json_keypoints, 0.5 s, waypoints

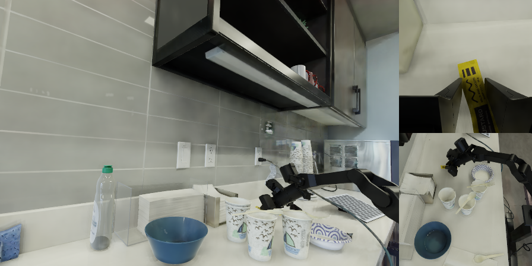R 602 -241 50, 80 -5 -59, -7 -100 -1, 26. Camera 151 564 295, 75 -66 8, -66 -75 6
{"arm": {"points": [505.3, -234.5, 121.7, 603.2, -217.8, 50.6, 600.1, -263.3, 50.2]}}

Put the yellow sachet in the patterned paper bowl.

{"arm": {"points": [453.6, -248.6, 150.8, 565.2, -239.7, 102.7, 561.9, -280.8, 105.4]}}
